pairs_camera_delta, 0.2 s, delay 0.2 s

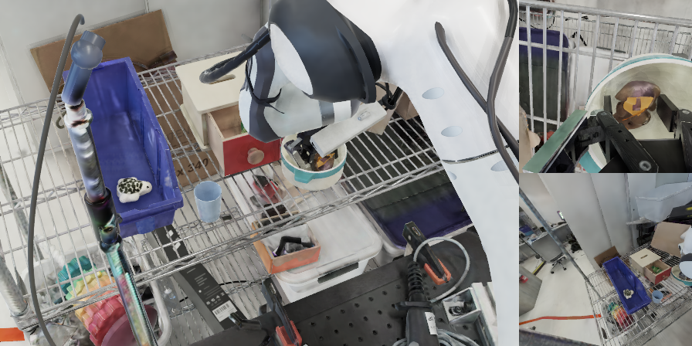R 121 -25 1174, 16 60 78, -81 53 -24, 52. Camera 856, 0 -69 -73

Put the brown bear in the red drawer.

position x=+0 y=+0 z=+0 rotation rx=-0.3 ry=+0.1 rz=+0.1 grip=-41
